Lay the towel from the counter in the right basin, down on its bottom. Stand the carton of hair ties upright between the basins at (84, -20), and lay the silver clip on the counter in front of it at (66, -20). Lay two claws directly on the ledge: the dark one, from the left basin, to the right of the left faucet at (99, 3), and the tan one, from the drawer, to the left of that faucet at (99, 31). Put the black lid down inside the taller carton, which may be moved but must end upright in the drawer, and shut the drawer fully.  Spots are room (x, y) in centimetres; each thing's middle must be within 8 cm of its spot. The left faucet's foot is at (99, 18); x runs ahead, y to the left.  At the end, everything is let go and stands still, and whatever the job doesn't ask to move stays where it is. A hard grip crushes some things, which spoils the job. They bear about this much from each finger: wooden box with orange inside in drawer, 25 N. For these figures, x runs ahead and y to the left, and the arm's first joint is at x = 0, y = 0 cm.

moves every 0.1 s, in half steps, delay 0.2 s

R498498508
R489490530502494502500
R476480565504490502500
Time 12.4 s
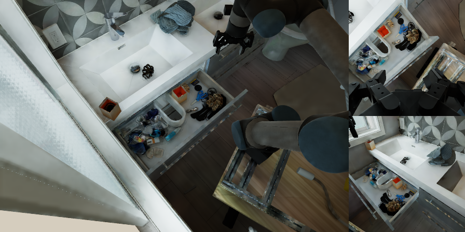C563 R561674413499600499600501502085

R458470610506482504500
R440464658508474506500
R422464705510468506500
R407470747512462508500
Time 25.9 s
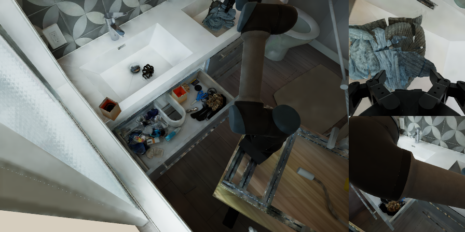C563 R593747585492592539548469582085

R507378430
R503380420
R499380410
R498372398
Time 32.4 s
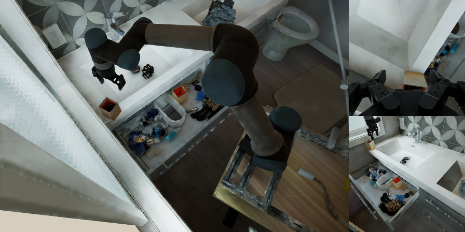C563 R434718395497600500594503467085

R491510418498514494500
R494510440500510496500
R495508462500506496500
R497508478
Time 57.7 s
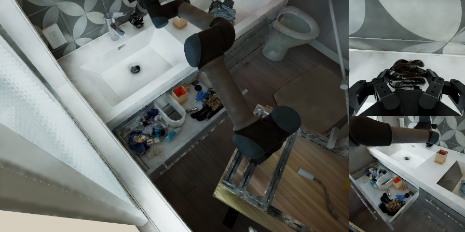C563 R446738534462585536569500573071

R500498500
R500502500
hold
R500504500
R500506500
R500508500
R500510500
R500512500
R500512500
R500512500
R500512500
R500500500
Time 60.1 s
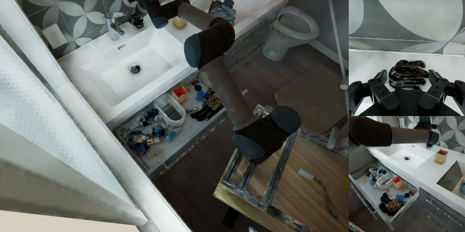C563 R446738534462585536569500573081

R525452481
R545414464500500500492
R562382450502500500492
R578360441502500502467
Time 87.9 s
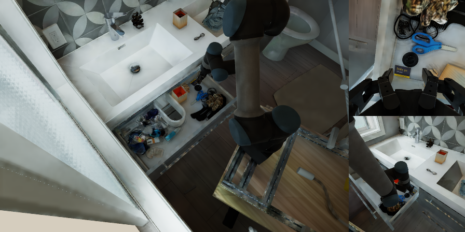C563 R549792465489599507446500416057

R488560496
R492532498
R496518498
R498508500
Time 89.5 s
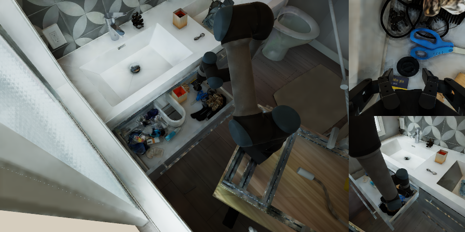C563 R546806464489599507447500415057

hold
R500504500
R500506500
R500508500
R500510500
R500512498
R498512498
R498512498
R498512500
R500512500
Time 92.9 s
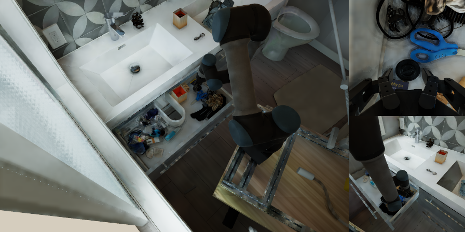C563 R546810464489599507447500415057

hold
R500500500500500500481
R500500500500500500481
R500498500502500500481
hold
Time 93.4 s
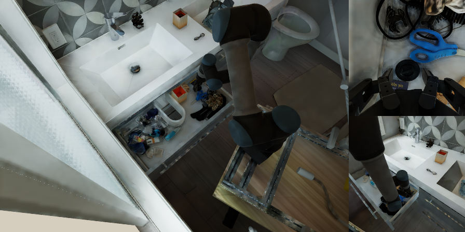C563 R546810464489599507447500415057

R500498500500500500489
R502494498500500500492
R500470500500500500492
R500446500500500500492
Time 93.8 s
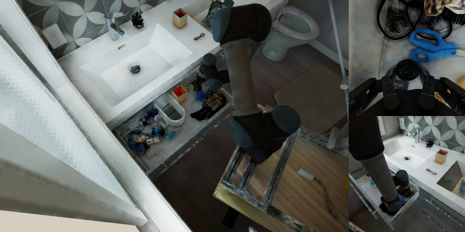C563 R546809464489599507447500415046

R510406490
R519376481
R525352473
R527336471
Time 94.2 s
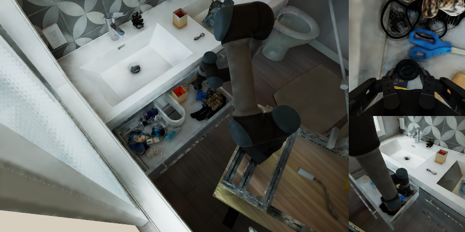C563 R546802464489599507447500415046

R523328475
R519324481
R512322488
R506320494
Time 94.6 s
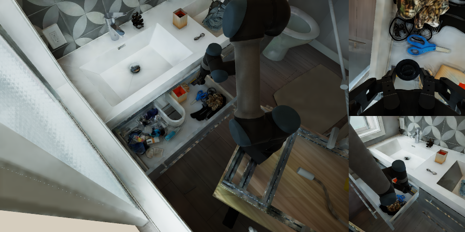C563 R549785461490599507447500415046

R496320504
R487320514
R479322523
R471324533
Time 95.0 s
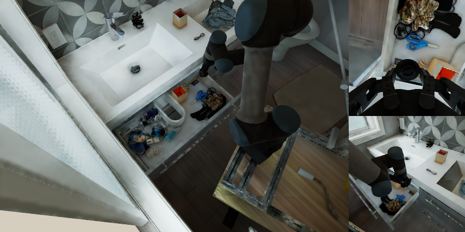C563 R550763460490599507447500415046

R469346535
R471368533
R477408525
R485442517
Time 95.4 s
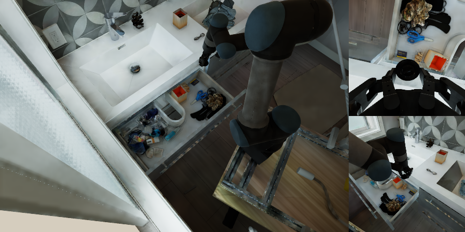C563 R546741464489599507447500415046

R492468512
R496482508
R498490506
R498494504
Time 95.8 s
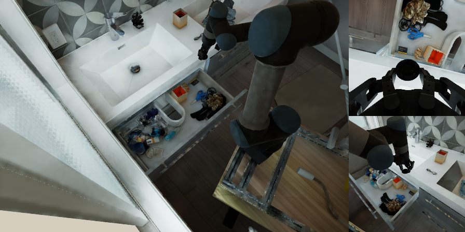C563 R545735465489599507447500415046

hold
hold
hold
hold
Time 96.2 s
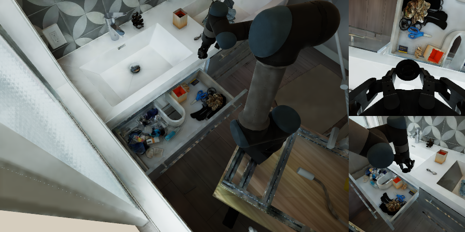C563 R544733466489599507447500415046

hold
hold
hold
hold
R500504498
R500504498
R500504498
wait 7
R491502518500504500490
R464512559500516500490
R428526607500530500490
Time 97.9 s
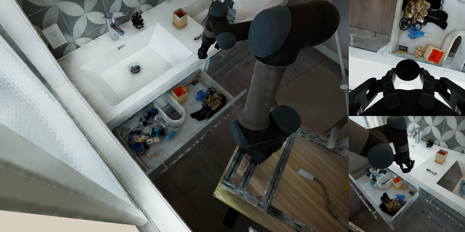C563 R544734466489599507447500415046

R392542648500542500490
R376554661502548500490
R387554642502542500490
R416542601502532500490
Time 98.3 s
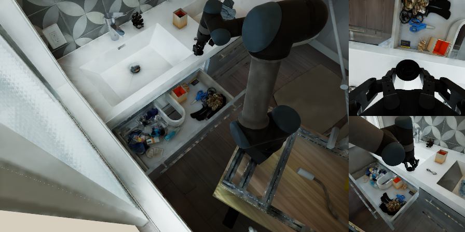C563 R536738479490599508436500423046

R446526562500520500490
R471514535500510500490
R485504517
R494500510
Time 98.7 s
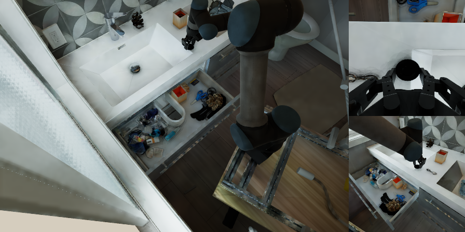C563 R526742490492599510427501431046

R498498506
R498498504
hold
hold
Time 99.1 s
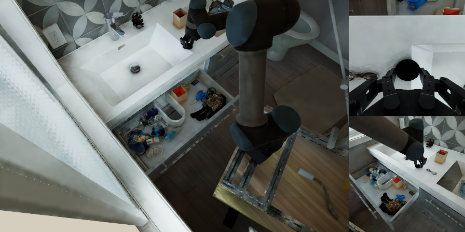C563 R525743491492599510427500432046

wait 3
R502506498
R502512496
R502512496500500500514
R502510496500500500512
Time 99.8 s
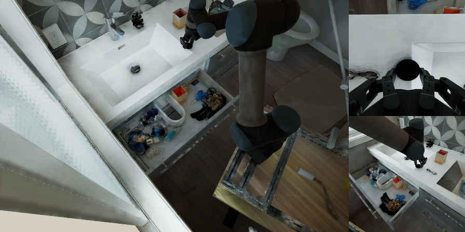C563 R525743491492599510427501432046

R500506498500500500512
R500504498500500500512
R502506494508500488510
R504510490515500477500
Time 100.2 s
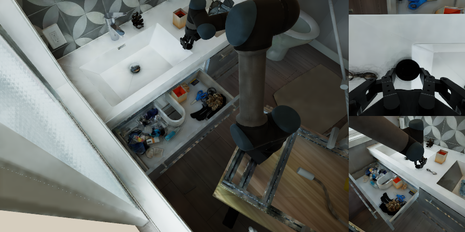C563 R525744491492599510427501432060

R502510488523502467500
R500506490528502459500
R498504492532502455500
R496500492532502453500
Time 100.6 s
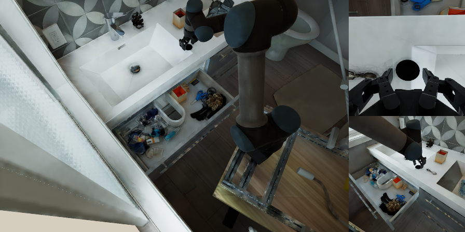C563 R525745490501599517427512433058

R494498492534502451490
R490498492534504451490
R488496492536504451482
R488498492536504451482
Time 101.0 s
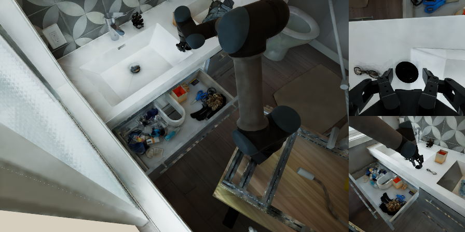C563 R525745489521593529431535436058

R488498494536504451478
R488500494536504451483
R490500496536506451485
R492500498536506453488
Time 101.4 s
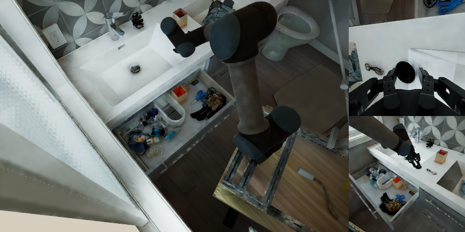C563 R524745488540582542440557444040

R494498500527504465493
R496498500519502477500
R498494502513502486500
R502490504506500492500
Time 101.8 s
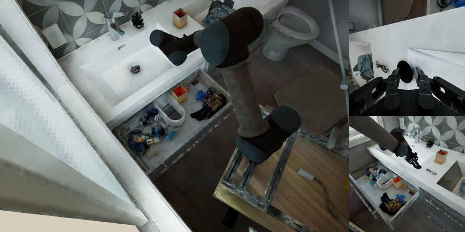C563 R524745488553569550450573453029

R504484506504500496488
R506480508502500498488
R506478508500500500472
R508474510500500500472
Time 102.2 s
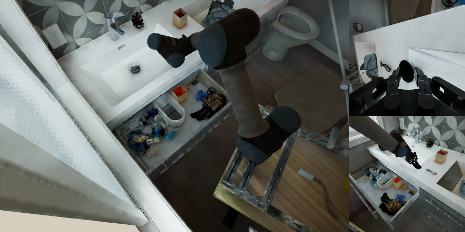C563 R524744488556564552453577456028

R508472510500500500478
R508472510500500500484
R508470510502500502491
R510468510502502502492
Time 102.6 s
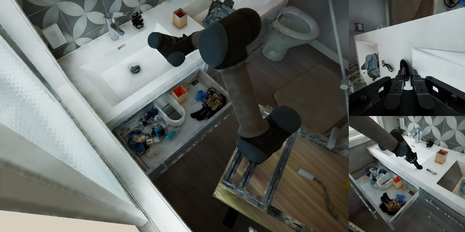C563 R524743489556564552453577456008

R517446519502502502493
R527426525500502502493
R535402533500500500494
R543384540
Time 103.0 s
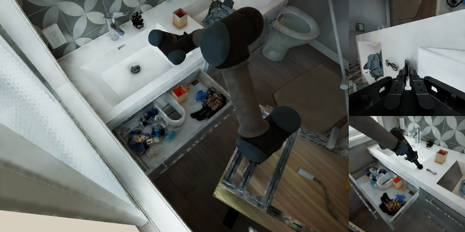C563 R525739490556564552453577456005

R535404533
R525428525
R513454515
R508470508
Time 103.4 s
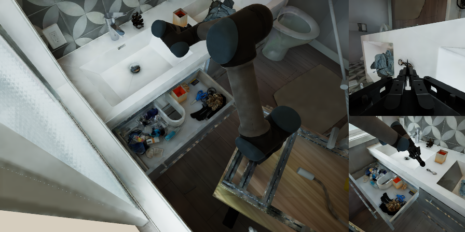C563 R530728494556564552453577456005

R504480506
R502486504
R500492502
hold
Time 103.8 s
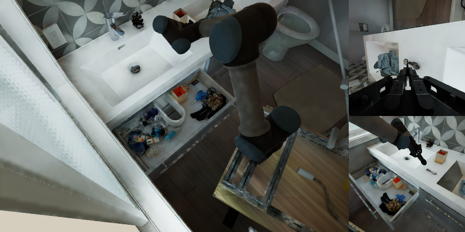C563 R531724495556564552453577456005

hold
R498504500
R498504500
R498504500
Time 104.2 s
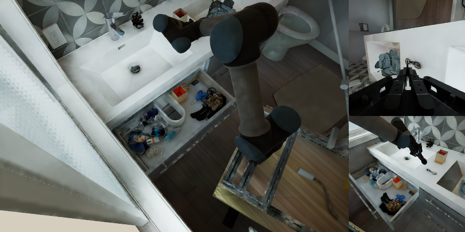C563 R531723495556564552453577456005

R500504498
R500506498
R500506498
R500506498
R500506498
R500504498
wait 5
R500502494498500504496
R503504474494500512496
R504510440489500526496
R506512402482500541496
R503514360476502557496
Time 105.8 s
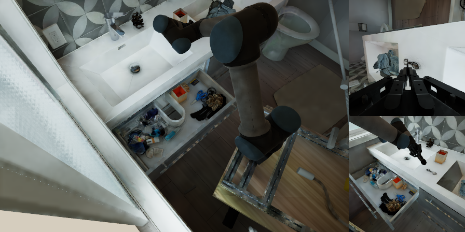C563 R531725494555566551452575455005

R499514322469500569496
R494512288465500579496
R487508265463500585496
R481504251463498585496
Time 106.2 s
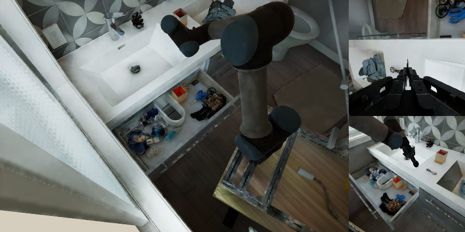C563 R531728476537582543436556448005

R475500253463498583496
R475494269467496575496
R475492301472496563496
R482490351478498547496
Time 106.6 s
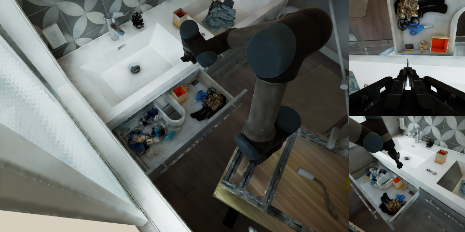C563 R529729446506596528423522441005

R488490403487498532496
R492492446493500520496
R497492474498500510496
R498492488
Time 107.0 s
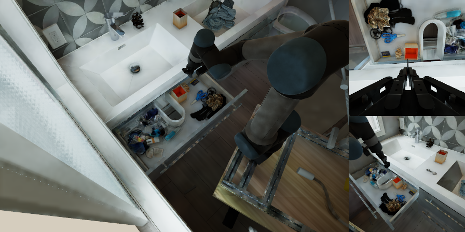C563 R527729429487597520421502439005

R500492496
R500494500
R500494502
R500496502
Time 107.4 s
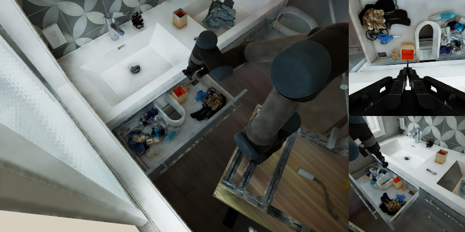C563 R527729427486597519421501439005

hold
hold
hold
hold
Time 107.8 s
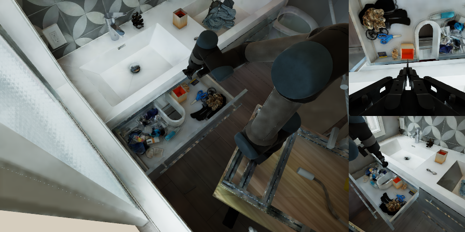C563 R527728427485597520421500439005

R496510506
R487536518
R477574533502500502496
R466620547
R460662553504502504496
R460694551504502504496
R464712541506502504496
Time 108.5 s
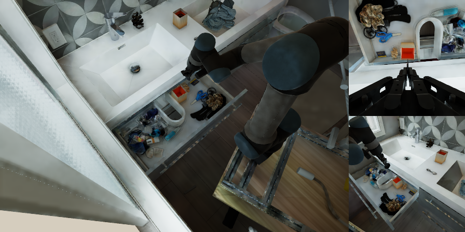C563 R524738431485597520421500439005

R473710527506502504496
R483690513504502504496
R490650504
R496602500
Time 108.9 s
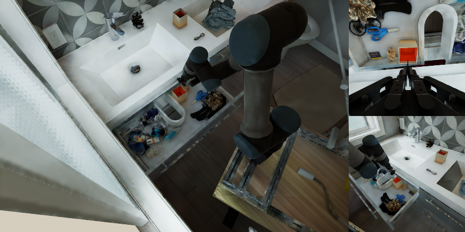C563 R520759436483596523420500440005

R496562498
R498534498
R498518498
R498510498
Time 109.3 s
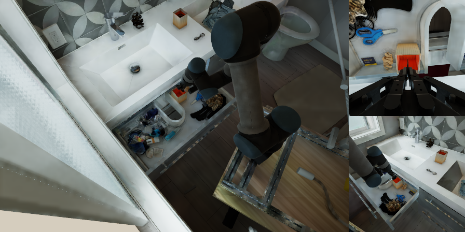C563 R520773437482596524420500440005

R498506498
R498504498
hold
hold
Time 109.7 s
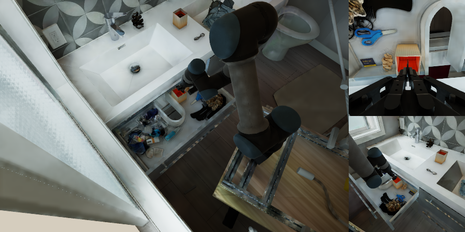C563 R520774437482596523420500440004

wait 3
R498510504498498498496
R494522508494498496496
R492530510492496492496
R492540510492496494496
R492544510494498494496
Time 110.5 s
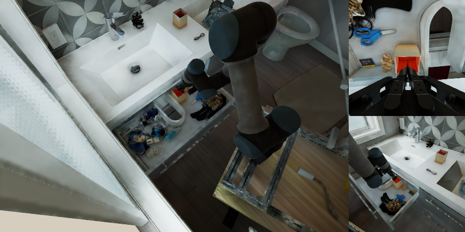C563 R519776437483596522420500440004

R492546510
R494548510
R494550510
R494550510
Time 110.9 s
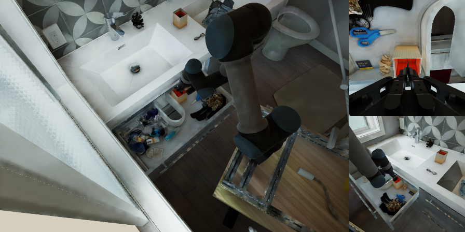C563 R518780438485597520421500439004

R494548510
R494548510
R494548510
R494548510
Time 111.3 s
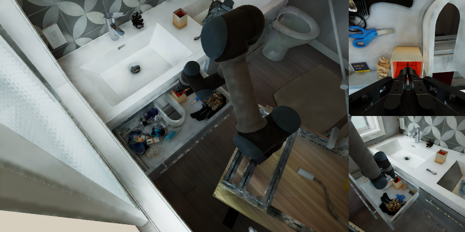C563 R517786439485597519421500439004

R494542510
R496536508
R496530506
R498520504500500500514
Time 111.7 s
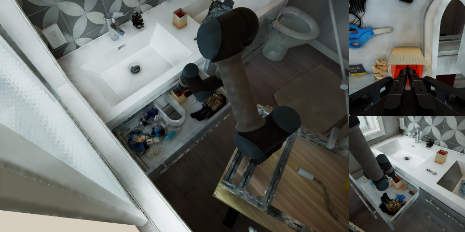C563 R516792440485597519421500439004

R500512502500500500506
R500506502500500500506
R500502502500500500506
R504478496
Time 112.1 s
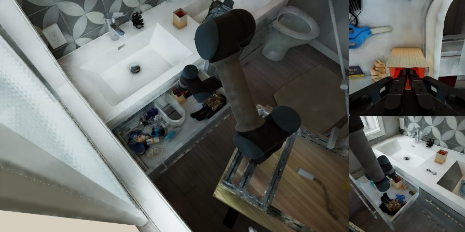C563 R516794441485597519421500439006

R508454492
R515416485500500500513
R519384477500500500513
R521380477500500500540
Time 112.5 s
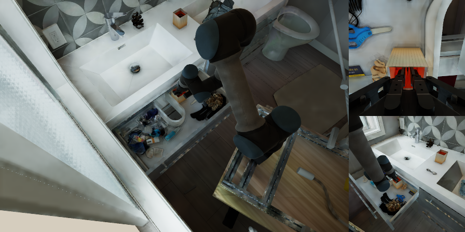C563 R516792440485597519421500439011

R519386477500500500540
R515416483500500500535
R510444488500500500528
R508468494500500500521
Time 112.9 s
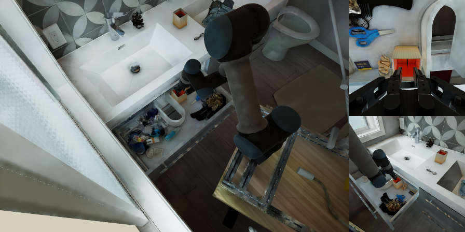C563 R518778438485597519421500439031

R506482498500500500506
R504490498
R504494500
hold
